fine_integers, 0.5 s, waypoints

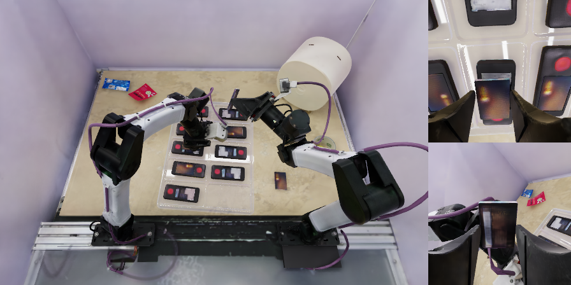R 365 -68 273, 69 69 23, 60 -36 -71, 44. L 328 74 51, -5 -32 -95, -99 13 1, 43. Camera -111 11 859, 48 -1 -88, 0 -100 1
36504,-6827,27254,-14582,260,-12754,4373,32777,7376,5092,18928,-21574,3069,4314

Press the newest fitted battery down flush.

36522,-6823,27206,-14571,224,-12759,2968,32469,7648,4400,18943,-21553,3043,2962
